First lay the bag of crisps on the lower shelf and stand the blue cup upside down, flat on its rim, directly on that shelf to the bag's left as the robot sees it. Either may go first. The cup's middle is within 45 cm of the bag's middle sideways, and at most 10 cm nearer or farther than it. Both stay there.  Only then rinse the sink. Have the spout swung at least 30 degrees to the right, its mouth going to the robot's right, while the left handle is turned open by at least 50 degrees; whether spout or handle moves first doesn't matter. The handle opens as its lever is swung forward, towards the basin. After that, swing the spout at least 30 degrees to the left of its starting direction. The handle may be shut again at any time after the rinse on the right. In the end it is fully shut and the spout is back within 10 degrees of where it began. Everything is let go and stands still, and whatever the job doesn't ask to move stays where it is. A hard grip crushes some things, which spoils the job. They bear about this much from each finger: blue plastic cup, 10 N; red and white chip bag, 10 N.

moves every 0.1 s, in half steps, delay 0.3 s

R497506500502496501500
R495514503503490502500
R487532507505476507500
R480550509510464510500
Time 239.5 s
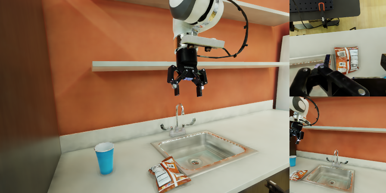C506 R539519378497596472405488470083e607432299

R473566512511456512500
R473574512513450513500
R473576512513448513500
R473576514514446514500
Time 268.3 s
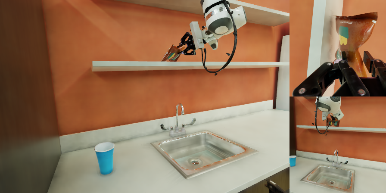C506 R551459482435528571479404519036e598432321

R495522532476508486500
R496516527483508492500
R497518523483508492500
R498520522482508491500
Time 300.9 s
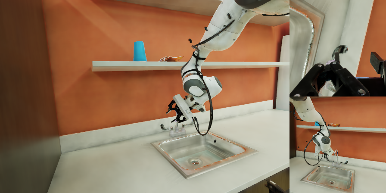C506 R534562470442562553456421543054e587446355

R499532540491508498500
R498528537493508497500
R500526536493506497500
R501526534493506497500
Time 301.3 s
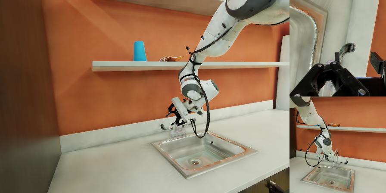C506 R534567473443564552459424550054e586450360

R499526533493506497500
R501522531495506496500
R500516528497506498500
R501512524498504496500
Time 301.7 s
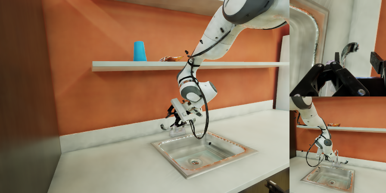C506 R534571475444566550461425553054e585452363

R501508524
R503506522
R503506522
R501506518
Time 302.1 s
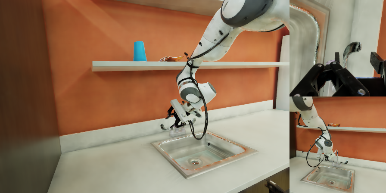C506 R534572476444566550461426555054e584453364

R498506512
R496506505
hold
hold
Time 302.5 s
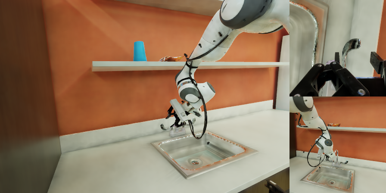C506 R535573478446567551461426555054e584454365

hold
R503496500
R501496498
R501496498
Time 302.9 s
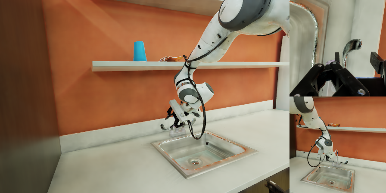C506 R534574479446567551461427556054e584455366

R500496497
R500496497
R500496497
R500496497
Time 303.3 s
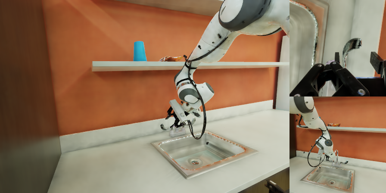C506 R534573479446567551461427556054e584456366

R497502500
R492506504
R480520515
R472534526
R462552538
R455566546
R453570549
R454570551
R463558543
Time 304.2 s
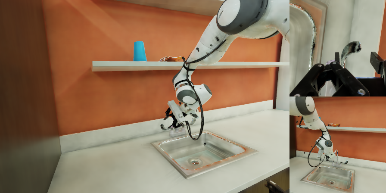C506 R531576481445567550461426555054e583458368

R473546537
R488530521505498494500
R501518508510494490500
R517510491521486481500
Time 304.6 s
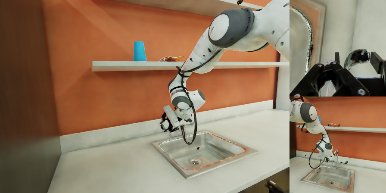C506 R525584486445567550461427556054e579466374

R532506479530480475500
R542504470534476471500
R552502460535472469500
R558502457533472468500
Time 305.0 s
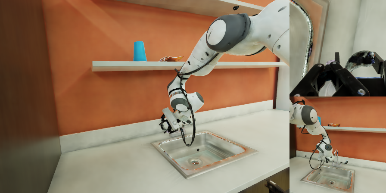C506 R525586488446567551456426550054e578468375

R563502456533470468500
R562504460535470466500
R561504465535470466500
R558504469533470465500
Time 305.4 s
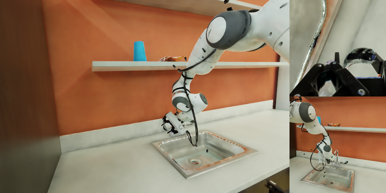C506 R530585485448565556440426531054e578466373

R554506471533470465500
R550506476532470464500
R545508479530470465500
R532508479524478473500
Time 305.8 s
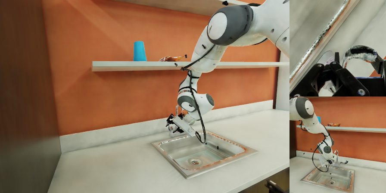C506 R538585483450564559426433509054e577463370

R528504484523480475500
R524500486524480476500
R523498490523480477500
R523496493523480477500
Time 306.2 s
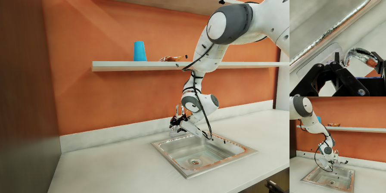C506 R543585482452563560417445491054e576461369

R525496494524480476500
R522496495522482479500
R519496495518486481500
R517496495515488484500
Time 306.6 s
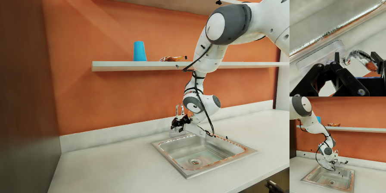C506 R546586482452563561413456477054e575461368

R512494494513492490500
R509496495511494493500
R508496493508496496500
R507494495507498498500
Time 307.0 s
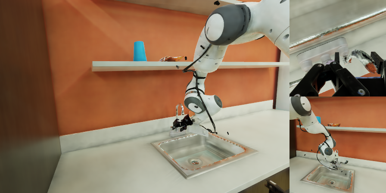C506 R548586482453563562412465469054e575461368

R507494495507498498500
R507494495507498498500
R504494495505500497500
R504494495
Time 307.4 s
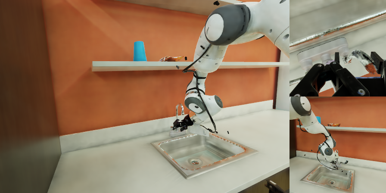C506 R548586482453563562412467467054e575461368

R501494496
R500494497
R497494500
R497496500
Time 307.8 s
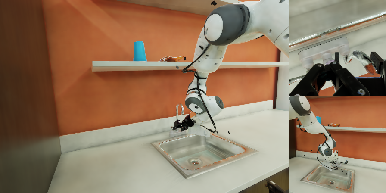C506 R549586482454562563411469466054e574461367

hold
hold
hold
hold
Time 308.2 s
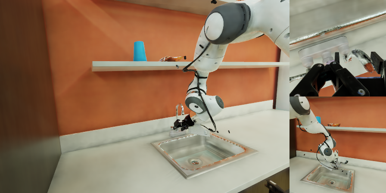C506 R549585481454562564411469466054e574460367

hold
R502496494
R506488487
R515470466
R521454448
R528436433502498501500
R533424424
R537414440511494496486
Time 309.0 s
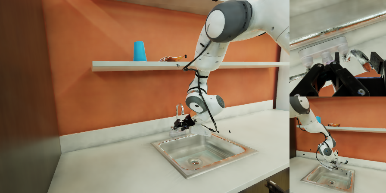C506 R549584479454562564411469466054e575458365

R542408457520488491486
R543404481530482485488
R544404499535478485500
R542406511538476484500
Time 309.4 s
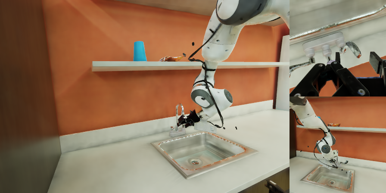C506 R554574471454561565411471464047e580450357

R540410517539474483500
R527432524534478483500
R512450530527480486500
R492482539517484491500
